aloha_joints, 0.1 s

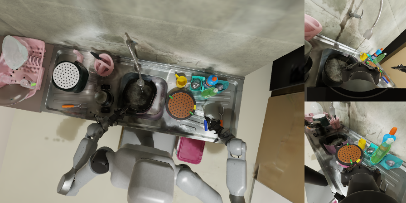R joints 36 -29 -77 122 46 -25 -48, 342 -341 178, 47 50 -73, 75 -66 4, 0. L joints 116 -56 -53 -133 -64 24 20, 317 173 163, 75 -60 -29, -33 -72 61, 0. Camera 263 3 1490, 8 2 -100, 20 -98 0
[2.025, -0.977, -0.917, -2.319, -1.111, 0.416, 0.341, 0.00, 0.621, -0.509, -1.339, 2.123, 0.810, -0.443, -0.843, 0.00]

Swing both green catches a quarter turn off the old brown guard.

[1.731, -0.899, -0.734, -2.326, -1.439, 0.627, 0.022, 0.00, 0.601, -0.266, -1.396, 2.086, 0.789, -0.491, -0.809, 0.00]
